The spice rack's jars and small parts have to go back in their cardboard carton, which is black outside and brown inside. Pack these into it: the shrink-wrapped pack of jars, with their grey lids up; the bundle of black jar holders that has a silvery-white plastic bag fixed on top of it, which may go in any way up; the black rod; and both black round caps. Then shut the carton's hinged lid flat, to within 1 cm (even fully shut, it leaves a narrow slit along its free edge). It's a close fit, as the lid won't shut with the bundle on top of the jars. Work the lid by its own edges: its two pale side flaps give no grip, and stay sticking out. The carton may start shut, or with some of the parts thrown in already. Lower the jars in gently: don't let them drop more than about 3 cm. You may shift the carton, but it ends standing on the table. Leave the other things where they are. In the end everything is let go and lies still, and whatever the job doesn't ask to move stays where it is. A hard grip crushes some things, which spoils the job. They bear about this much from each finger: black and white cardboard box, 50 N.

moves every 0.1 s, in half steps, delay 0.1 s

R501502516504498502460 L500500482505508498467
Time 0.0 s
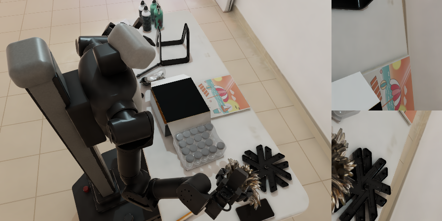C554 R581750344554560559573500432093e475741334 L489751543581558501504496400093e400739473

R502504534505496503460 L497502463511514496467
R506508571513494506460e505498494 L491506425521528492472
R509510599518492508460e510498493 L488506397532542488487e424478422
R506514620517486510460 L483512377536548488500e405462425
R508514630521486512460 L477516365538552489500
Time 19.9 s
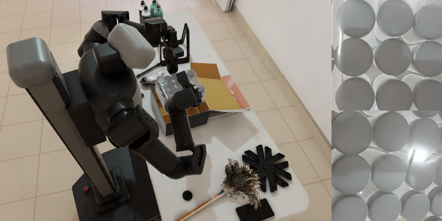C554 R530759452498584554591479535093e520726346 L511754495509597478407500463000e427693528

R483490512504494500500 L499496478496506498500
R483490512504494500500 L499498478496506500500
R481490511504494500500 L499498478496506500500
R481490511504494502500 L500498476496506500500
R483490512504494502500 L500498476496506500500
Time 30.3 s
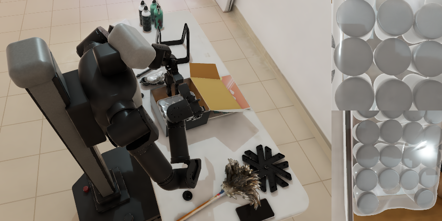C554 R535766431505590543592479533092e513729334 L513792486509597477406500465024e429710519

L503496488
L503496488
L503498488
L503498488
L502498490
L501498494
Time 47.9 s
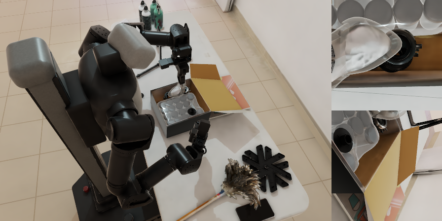C554 R548769427520542589595512473000e462738327 L524775497501600499468501595000e452704517

L506524505
L499524502
L496526498
L495526496
L497524492
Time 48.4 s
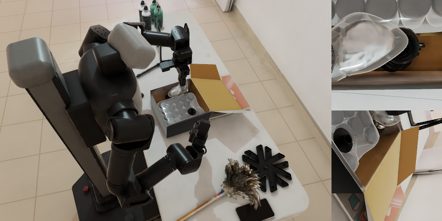C554 R548769427520542589595512473000e462738327 L525780499501600500468500595000e453703517

L499522493
L498522490
L496524489
L493526486
L494528484
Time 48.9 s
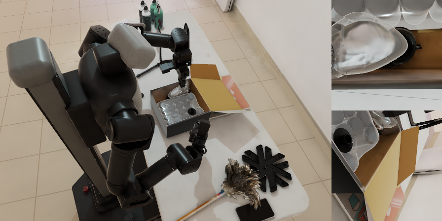C554 R548769427520542589595512473000e462738327 L526784500502600502467499594000e453704516

L495524482
L495520482
L494516484
L493514486
L493512486
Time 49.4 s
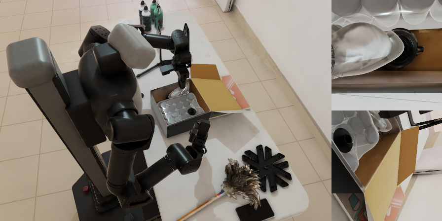C554 R548769427520542589595512473000e462738327 L526786499502600501467500594000e453705516

L494510489
L494508489
L494508489
L494508489
L494508489
L495490487
L496470485
L489432495501500498540
L486398511504498495540
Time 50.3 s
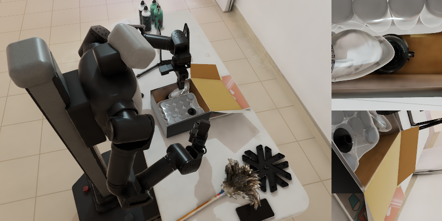C554 R548769427520542589595512473000e462738327 L523783497499600500468500595003e451705517

L457430555508492488537
L431472591511486481518
L407510609515482483507
L410520603514484484500
L409534601511486485500
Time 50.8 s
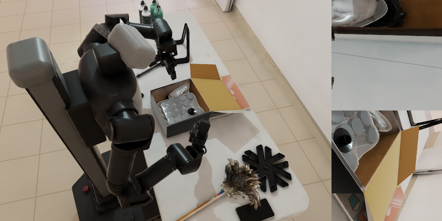C554 R548769427520542589595512473000e462738327 L508775515511599509458496591043e427696526

L411540600512484484500
L407544600514484484500
L406546597515486487500
L406546593514486489500
L407548589512486488500
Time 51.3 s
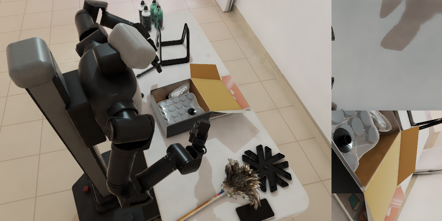C554 R548769427520542589595512473000e462738327 L486786540524595522445494583044e403679528

L418542576509488491500
L430536564508490493500
L456522546507492494500
L469516528504494497500
L491506514
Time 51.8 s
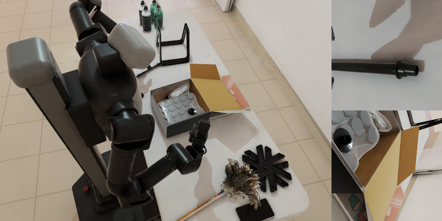C554 R548769427520542589595512473000e462738327 L470795556528591531437493577044e397669527

L499500506
L507496503
L508496502
L508496502
L508496502
L508496502
L506496501
L504498500
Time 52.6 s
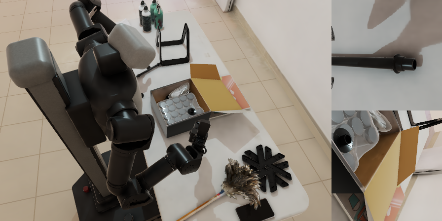C554 R548769427520542589595512473000e462738327 L469795558528590532436493577044e397670527

hold
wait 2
L498516504
L495532506
L489550510
L487560509
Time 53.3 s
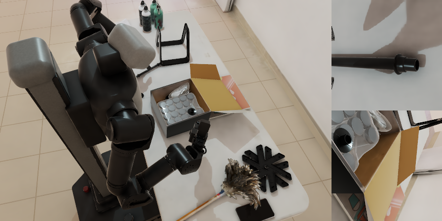C554 R548769427520542589595512473000e462738327 L469800559530590532436493577044e398673527

L493552506
L496540505
L496520503499500502460
L494508499499500502460
L496502500500500500466
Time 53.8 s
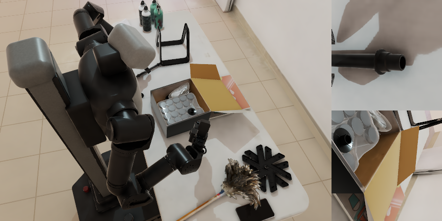C554 R548769427520542589595512473000e462738327 L469808560529590532436493577025e399680527

L496502500500500500485
L496502500501500503486
L496502500501500503486
L498502499500500500486
hold
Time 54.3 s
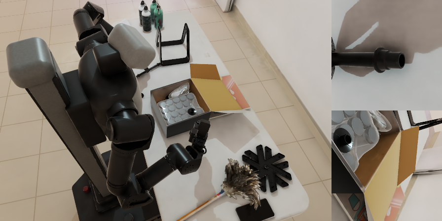C554 R548769427520542589595512473000e462738327 L469808560529590532436493577015e399680527

hold
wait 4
L487494490
L476486480
L465468466499502502490
L463456456500504500490
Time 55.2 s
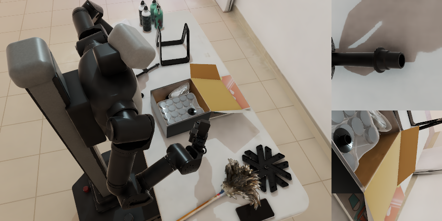C554 R548769427520542589595512473000e462738327 L466806557529590532437493577015e398676527

L495440436500518500490
L524430421499530502490
L549416415498536499490
L557408416501538498490
L558406414502538496490
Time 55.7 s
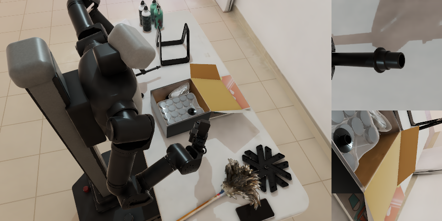C554 R548769427520542589595512473000e462738327 L468790539534591524455493589015e395661526

L559406413500538496490e507438490
L560412409499540497490e511450494
L558420404501542498490
L564440395502540496490
L569456391502540496490
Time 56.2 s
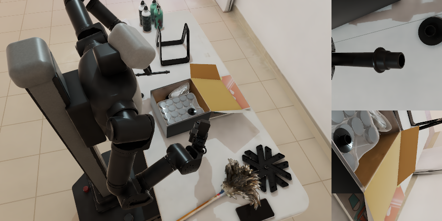C554 R548769427520542589595512473000e462738327 L481771515540591511488493599015e397654525

L574476380499540497490
L575486378497540496490
L579488374496540494490
L583488380496538494490
L585488376494538493490e617668462
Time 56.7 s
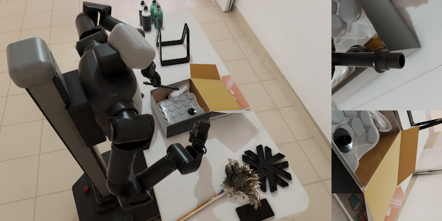C554 R548769427520542589595512473000e462738327 L495768486540591497524492597015e406685527

L580490376495538496490e633614461
L564518395497538496490
L552546418499538497490
L522558453499528502490e532514488
L506556483498518499490e501482512
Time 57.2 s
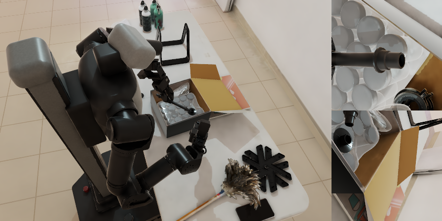C554 R548769427520542589595512473000e462738327 L511774461539590482554493584015e429712518

L496546505502508501490
L490532502
L500514500500500500518
L500504500500500500518e501490507
L499500502500500500515e501488507
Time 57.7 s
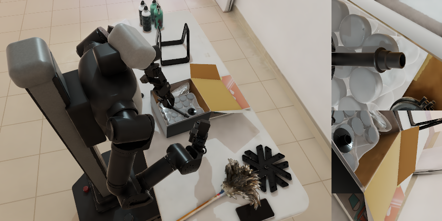C554 R548769427520542589595512473000e462738327 L510782459538590480559494581026e429710519

L504498506500500500507
L504498506
L505498504
L503498504
hold
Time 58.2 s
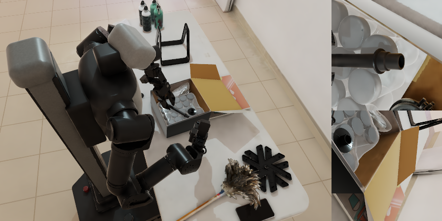C554 R548769427520542589595512473000e462738327 L511782460538590480559494581032e429709520

hold
hold
hold
hold
L494484504499494502512
L489468508497486505512
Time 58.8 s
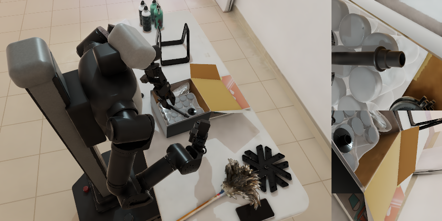C554 R548769427520542589595512473000e462738327 L510782460538590480558494581033e429709520

L471458533494462513509
L453454553490442517500e453462524
L430468578489426524500e419432537
L416484593489422528500
L406496588488422530500
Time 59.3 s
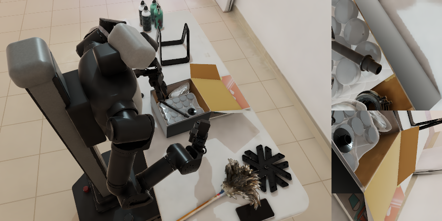C554 R548769427520542589595512473000e462738327 L499772471531594487516508598043e419699524

L405500590488422530500
L403508585488424530500
L405514586490424531500
L411534573488424530500
L418554566488422530500
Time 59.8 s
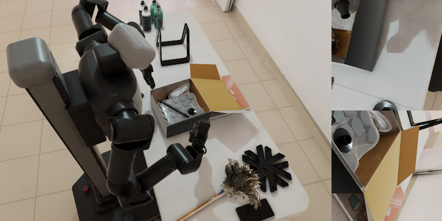C554 R548769427520542589595512473000e462738327 L477773492514598490444516581043e400672528

L426576554487424532500
L437588545486428529500
L452580533487440523500
L461568526491450520500
L475548515494466513500
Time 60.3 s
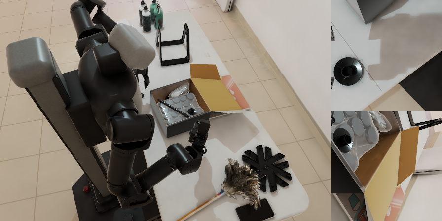C554 R548769427520542589595512473000e462738327 L462792505499598482403503525043e398670528

L481532507496480509500
L489516499496492505500
L495506497
L497502496
L497502496
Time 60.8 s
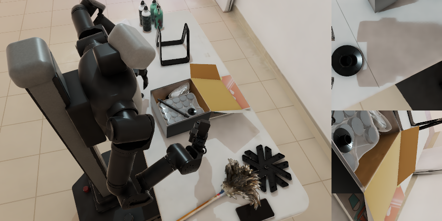C554 R548769427520542589595512473000e462738327 L460796507497598480401500517043e399674528

L498502495
L498502495
L498502495
hold
hold
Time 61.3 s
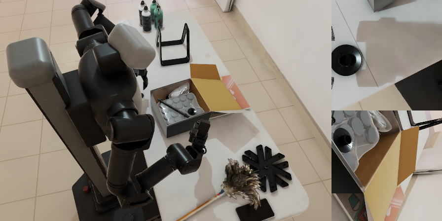C554 R548769427520542589595512473000e462738327 L460796506497598480401500517043e399675528

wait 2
L495514496
L493528492
L489542490
L491548491
L494542495
L496532498
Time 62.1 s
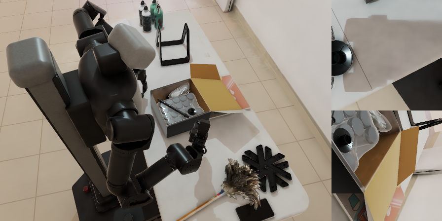C554 R548769427520542589595512473000e462738327 L458804504497598479402500517043e399680527

L499516502502500501460
L499506502502500501460
L500500504500500500466
L499500502500500500481
L500500504500498500481
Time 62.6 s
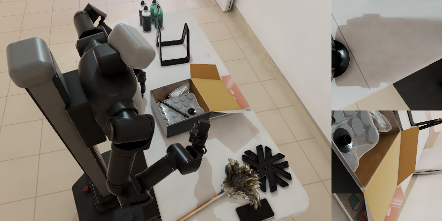C554 R548769427520542589595512473000e462738327 L458807503497598479402500518020e399683527

L500500504502498501481
hold
hold
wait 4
L504482497
L509464495
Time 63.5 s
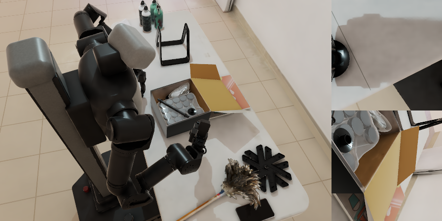C554 R548769427520542589595512473000e462738327 L458807504496598480401499517020e399682527

L526428488
L539400483
L553380476
L559374473
L582390461
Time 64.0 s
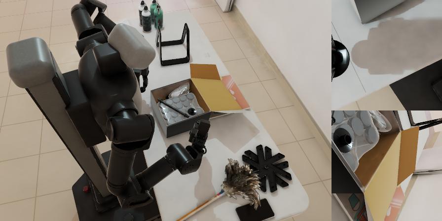C554 R548769427520542589595512473000e462738327 L465783499495598480401498516020e401677528

L602408453500502496490
L622446433496502494490
L633474428497502492490
L635494420496502494490
L634502421495502496490e624630452
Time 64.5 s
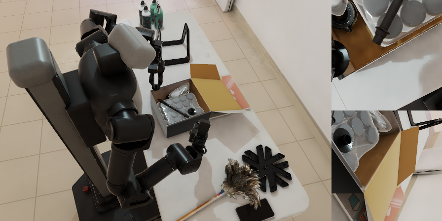C554 R548769427520542589595512473000e462738327 L493771486495598482401498517020e414697525

L625512426e622592451
L615520433
L579534453
L549546470
L521542488e524498496
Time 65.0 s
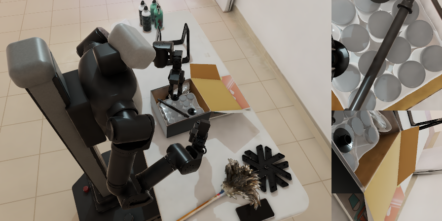C554 R548769427520542589595512473000e462738327 L515777474497598480401500517020e436714515

L508532493e511490505
L501516503502500501518
L498506499500500500518
L499500497500500500515
L501498498500500500506
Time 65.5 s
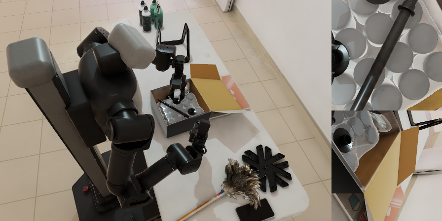C554 R548769427520542589595512473000e462738327 L517782473496598480401500517033e439714515

hold
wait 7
R510510507 L500482504
R523518513 L500464509
R549536527 L511424519496496489540
R569550537e579510519 L519396525492494479540
